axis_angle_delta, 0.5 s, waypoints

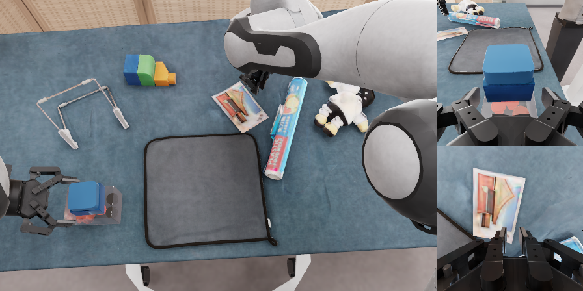R 625 -128 86, -12 2 -99, 65 -76 -9, 19. L 339 313 95, 0 -87 -50, -100 0 0, 85. Camera 140 1 872, 38 -2 -93, -5 -100 0

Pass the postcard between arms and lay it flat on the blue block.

right position: 0.2 0.1 -0.1; rotation: 0.20 -0.90 -0.40 0.4
left position: 2.5 -2.5 8.7; rotation: 0.33 0.06 0.94 4.8; gripper: 8.1
